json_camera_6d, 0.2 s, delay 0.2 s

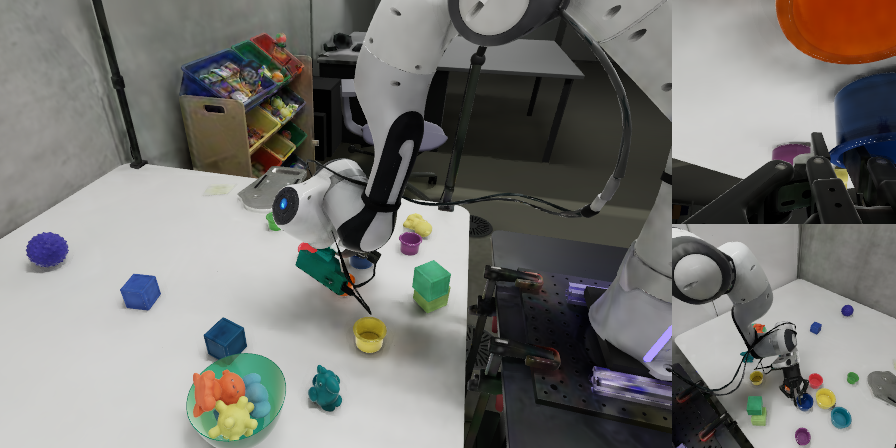R 85 74 1002, 51 30 80, -70 -40 59, 18. Camera 659, 0 -83 -55
{"arm": {"position": [0.085, 0.074, 1.002], "rotation": [-0.503, 0.864, -0.006, -0.697, -0.402, 0.594], "gripper": 0.018}}

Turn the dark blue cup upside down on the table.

{"arm": {"position": [0.086, 0.075, 1.003], "rotation": [-0.499, 0.866, -0.023, -0.703, -0.390, 0.594], "gripper": 0.000}}
